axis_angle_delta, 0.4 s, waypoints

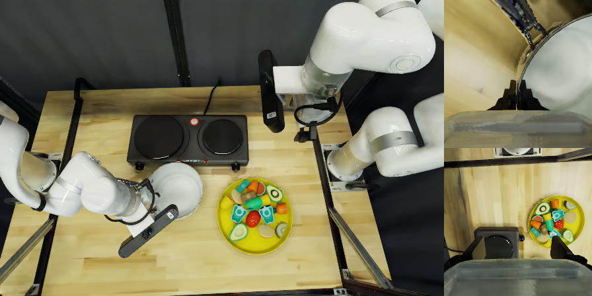R 3 -284 337, 1 -2 -100, -100 4 -1, 89. L -136 127 71, 8 -12 -99, 58 -80 15, 5. Camera -299 -82 886, 40 -2 -91, -4 -100 1

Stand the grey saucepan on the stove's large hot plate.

left position: -0.3 0.2 8.2; rotation: 0.83 -0.39 0.40 0.2; gripper: 0.0
